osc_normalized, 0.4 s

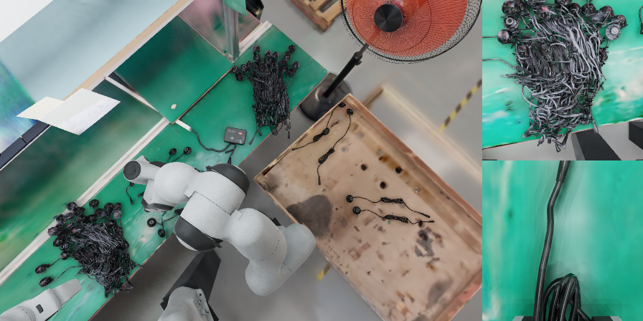R 523 8 160, -1 -1 -100, 99 14 -1, 28. L 307 397 453, 4 -3 -100, 0 -100 3, 78. Camera 226 -239 1246, 13 -10 -99, -59 -81 0

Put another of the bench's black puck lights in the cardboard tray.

[-0.001, -0.002, 0.003, -0.001, 0.004, 0.002, -0.22, 0.000, 0.000, 0.000, 0.000, 0.000, 0.000, -1.00]
